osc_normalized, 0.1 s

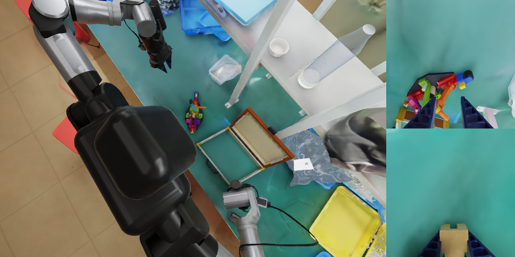R 263 -380 21, 25 -32 -91, -78 -62 0, 26. L 299 364 239, 5 -17 -98, 95 32 0, 28. Camera 118 -109 1044, 13 19 -97, 81 -58 0

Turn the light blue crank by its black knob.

[0.000, 0.000, 0.000, 0.000, 0.000, 0.000, 1.00, 0.000, 0.010, 0.004, 0.000, 0.000, 0.000, 0.43]
